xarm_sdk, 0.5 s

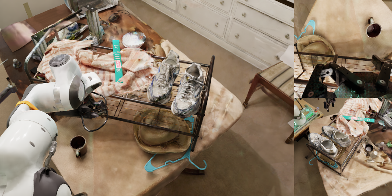R 394 216 302, 13 -11 -99, -19 97 -14, 89. Camera -111 -265 1245, 57 26 -78, 42 -91 0
arm.set_servo_cartesian([393.7, 216.1, 301.9, -172.1, 5.8, -168.0])
arm.set_gripper_position(848)

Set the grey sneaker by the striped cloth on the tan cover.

arm.set_servo_cartesian([466.3, 129.2, 442.8, -168.6, 6.5, -172.7])
arm.set_gripper_position(850)
